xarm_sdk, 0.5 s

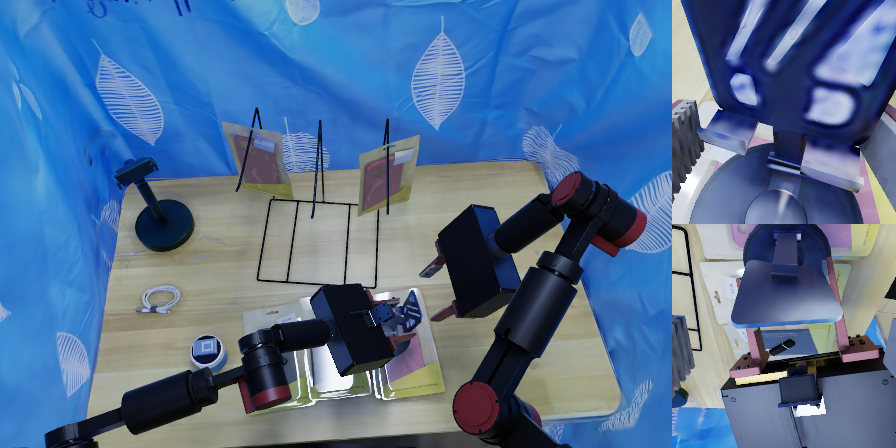R 394 -162 234, -8 42 -90, -98 -18 1, 70. L 385 -117 134, 34 -76 -55, -91 -41 0, 58. Camera 62 -16 1005, 51 2 -86, 4 -100 0
right.set_servo_cartesian([394.4, -162.4, 234.0, 179.7, 25.3, -79.7])
right.set_gripper_position(850)
left.set_servo_cartesian([385.4, -117.3, 133.6, 179.8, -56.6, -65.4])
left.set_gripper_position(703)

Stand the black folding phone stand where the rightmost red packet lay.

right.set_servo_cartesian([392.3, -152.2, 215.6, 178.7, 26.1, -80.7])
right.set_gripper_position(840)
left.set_servo_cartesian([385.4, -117.2, 133.4, 179.8, -56.6, -65.4])
left.set_gripper_position(206)
